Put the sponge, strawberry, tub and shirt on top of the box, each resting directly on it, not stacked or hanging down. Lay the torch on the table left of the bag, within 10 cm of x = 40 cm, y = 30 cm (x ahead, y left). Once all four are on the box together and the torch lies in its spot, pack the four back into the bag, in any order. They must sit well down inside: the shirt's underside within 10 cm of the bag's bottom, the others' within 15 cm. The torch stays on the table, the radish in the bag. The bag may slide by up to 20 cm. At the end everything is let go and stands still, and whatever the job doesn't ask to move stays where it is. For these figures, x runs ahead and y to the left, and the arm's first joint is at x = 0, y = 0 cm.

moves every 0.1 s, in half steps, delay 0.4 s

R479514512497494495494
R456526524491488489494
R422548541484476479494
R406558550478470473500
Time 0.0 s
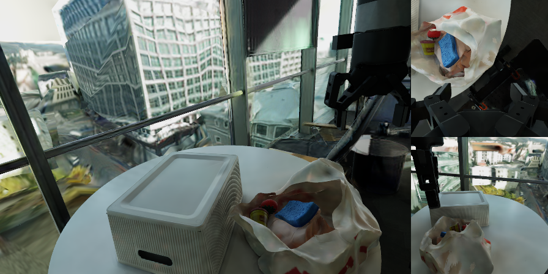C520 R568537343502600502599499485085

R391568558478468473500
R389570559480472477500
R396584555478472478500
R406594550475470475500
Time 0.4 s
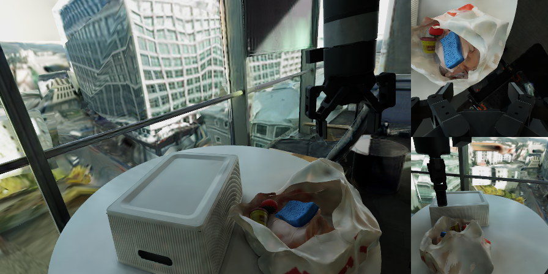C520 R556544349513599494599487498079

R450610525480478481500
R487618505488488491500
R517598489496496497500
R517572490
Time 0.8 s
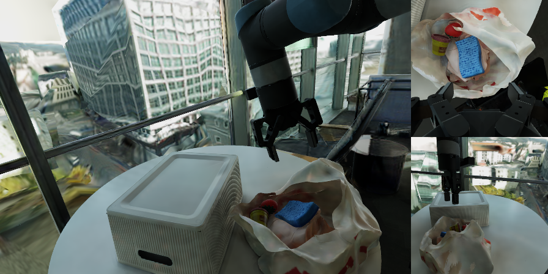C520 R537559360529594485595473518079

R513536490
R508518493
R503504496
R503504496
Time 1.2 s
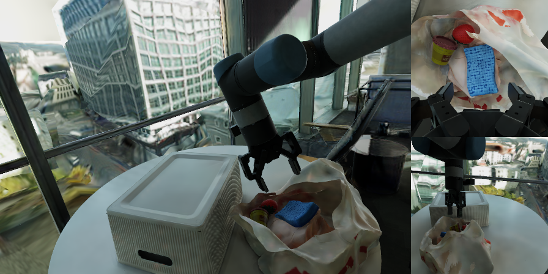C520 R536576360534592483592471525079

R503504496
R503504498
hold
hold
hold
